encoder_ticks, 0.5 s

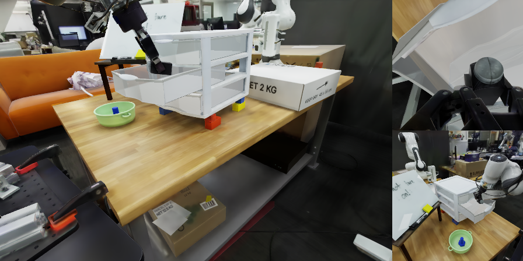R joints 6 -5 -10 -151 -43 162 69, 495 -24 224, 33 -22 -92, 56 83 0, 34. Camera 89 -474 315, 69 55 -46, 60 -80 -5
2119,1992,1939,330,1560,3889,2835,34

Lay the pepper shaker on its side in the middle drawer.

2102,2065,1937,342,1442,3943,2944,0
